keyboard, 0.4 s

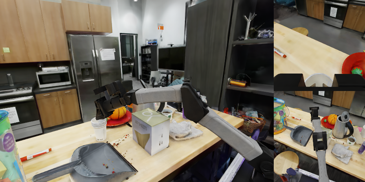R -216 323 639, -84 40 37, 41 0 91, 15. Camera 449, -1 27 96, 100 4 0

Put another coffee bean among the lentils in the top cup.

> d41 r28 s19 k3 e11 l2 z2
